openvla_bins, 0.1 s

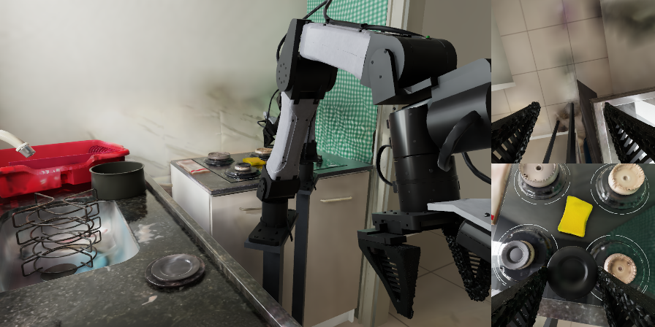R 116 -86 1444, -32 72 62, 82 -12 56, 69. L 201 136 339, 9 99 -8, -96 6 -28, 93. Camera 348, 0 -97 -23

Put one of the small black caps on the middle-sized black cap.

111 130 115 128 112 125 151 128 128 128 128 128 128 255
